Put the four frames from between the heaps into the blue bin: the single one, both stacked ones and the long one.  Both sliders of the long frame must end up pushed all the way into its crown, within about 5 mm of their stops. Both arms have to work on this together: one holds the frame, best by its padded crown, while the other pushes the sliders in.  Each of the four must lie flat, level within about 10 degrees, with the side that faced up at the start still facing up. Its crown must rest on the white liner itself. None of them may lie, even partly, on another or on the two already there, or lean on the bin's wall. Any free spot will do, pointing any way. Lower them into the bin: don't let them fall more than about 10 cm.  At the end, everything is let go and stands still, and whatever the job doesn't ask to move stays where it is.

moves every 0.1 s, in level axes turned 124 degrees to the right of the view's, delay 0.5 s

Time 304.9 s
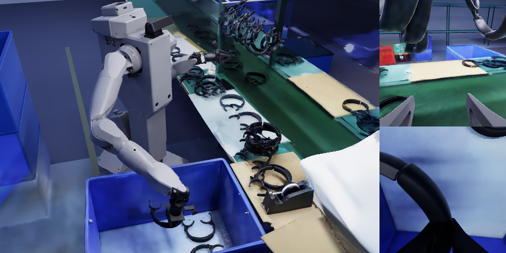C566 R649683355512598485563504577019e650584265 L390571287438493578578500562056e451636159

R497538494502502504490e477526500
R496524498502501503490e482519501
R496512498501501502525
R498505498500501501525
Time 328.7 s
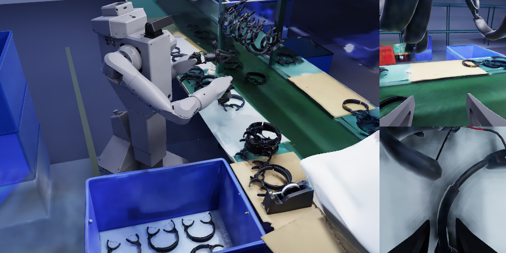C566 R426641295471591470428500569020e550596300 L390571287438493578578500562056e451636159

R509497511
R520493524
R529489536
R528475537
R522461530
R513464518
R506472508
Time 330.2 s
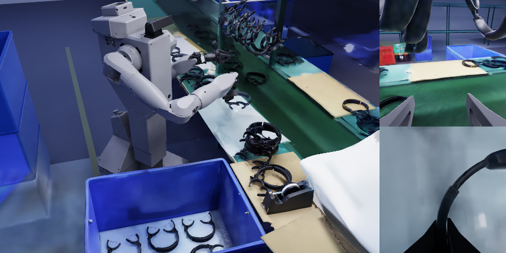C566 R438626310471591471428499569010e561587306 L390571287438493578578500562056e451636159

R506495502501498502491 L506501501500503499500
R511490505503497503491 L512503503500506497500
R523480511507495506491 L523507506500511494500
R533472515511493508491 L530509509499514492500
R541463520513492510491 L540512511499519490500
R530475517509496506491 L526508507499512494500
R531476516510495506491 L529510507499513493500
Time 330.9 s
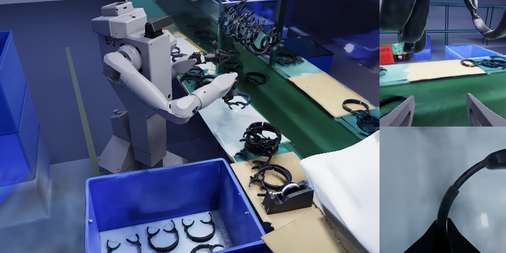C566 R440625310470591470426497568010e565586307 L393571288441494581581499559056e452635158

R520484509508495505491 L519506505500508495500
R529480509509493507491 L530509508499514492500
R524485513508495506491 L519506505499509495500
R533480516511494508491 L529509508499514493500
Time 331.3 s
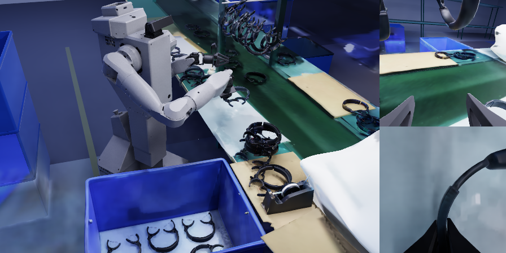C566 R453613316462590480422480559010e579582308 L406575292460501592591489539056e452633154

R525485513509495506491 L520506506499509495500
R531490516511493508491 L532509509499514492500
R524496514509494507491e530506487 L519506506500509495500
R531498517511493509491e538509482 L530509509500515493500
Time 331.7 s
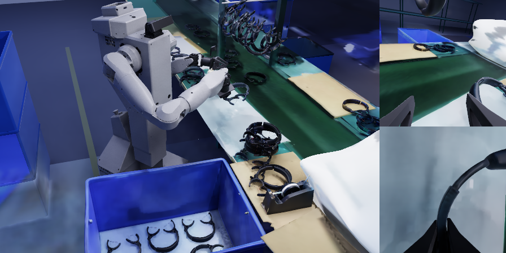C566 R463606319456589487419467548010e591579307 L416578295476504597595480524056e452632152

R524502512508494507491 L518507506499509496500
R530507514511492508491 L530510509499514493500e493503506
R522506512509494506491 L520506506499509495500
R530508516511492509491 L530509510499514492500
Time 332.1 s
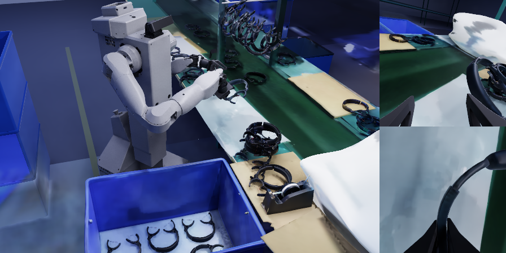C566 R473600325447585495420452535010e604578304 L428580298494505600595471508056e451631151

R533509520513491511491 L539510513500519490500
R537510520514490511491 L551512516500525487500
R532512516509494507491 L549513519499523489500
R521508510506496505491e516510482 L549512522499522489500e467510532
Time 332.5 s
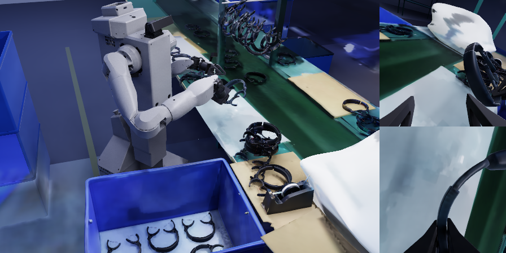C566 R482602331438579501423439519010e617580296 L438584300511507599592462492056e448631153

R507503504503498503491e505508491 L544506530500515492500e471514543
L535502537501508497500
R498500498 L525497536502503499500
R498499498 L518495532
